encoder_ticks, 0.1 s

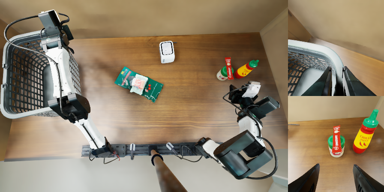R joints -52 80 35 9 -41 -23, 310 -461 151, 90 -7 -44, -8 -100 -1, 60. L joints 15 126 132 -43 -15 0, 572 456 292, 69 45 -57, 45 -88 -15, 16. Camera 43 34 905, 29 1 -96, -2 -100 -2
1459,2958,2452,2150,1576,1782,60,2223,3479,3551,1559,1881,2045,16

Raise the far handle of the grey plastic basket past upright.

1459,2958,2452,2150,1576,1782,60,2221,3480,3547,1559,1885,2048,34
